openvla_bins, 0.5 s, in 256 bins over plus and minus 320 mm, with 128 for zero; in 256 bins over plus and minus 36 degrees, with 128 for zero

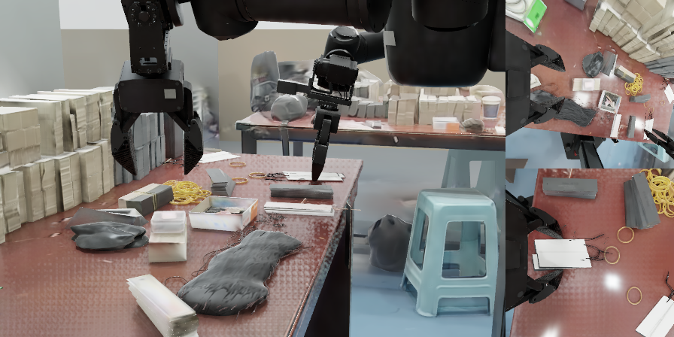R 145 19 1475, -18 95 24, 10 -23 97, 77. L -130 4 885, -2 80 60, 100 -2 5, 65. Camera 354, 0 -97 -23

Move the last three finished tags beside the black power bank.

128 128 128 128 128 128 156 128 128 128 128 128 128 179
